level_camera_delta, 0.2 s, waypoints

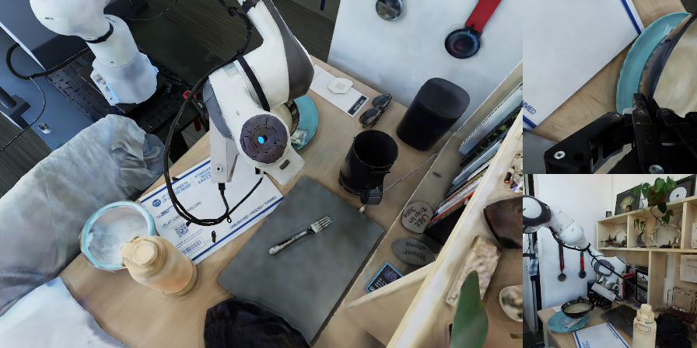R -6 701 429, -3 87 49, -1 -49 87, 6. Camera 826, 0 89 45, 100 1 0

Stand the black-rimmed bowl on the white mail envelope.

R494510425504489499494
